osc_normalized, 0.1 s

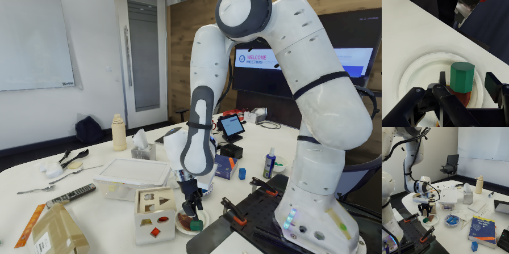R 302 131 89, -27 -17 -95, -46 89 -3, 53. Camera -99 561 659, 68 -64 -34, -67 -74 3

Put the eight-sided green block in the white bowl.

[0.000, 0.000, 0.000, 0.000, 0.000, 0.000, -0.22]
